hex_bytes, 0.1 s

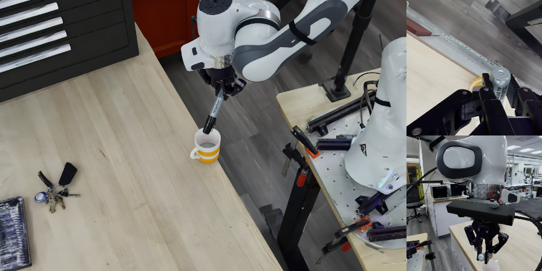R 52 1012 850, 8 99 13, 85 0 -53, 21. Camera 1207, 0 82 58, 100 0 0

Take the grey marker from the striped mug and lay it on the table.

77A79D7FB7F77A2800FF2
